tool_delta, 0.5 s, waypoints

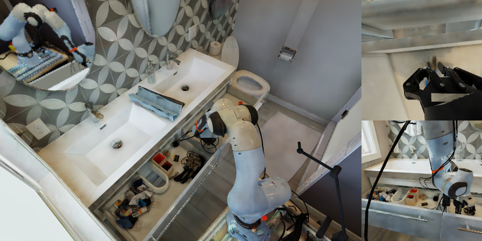R 198 1291 877, 0 100 0, -72 0 69, 29. Camera 1043, 0 76 65, 100 0 0

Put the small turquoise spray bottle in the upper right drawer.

R501500443500500500502
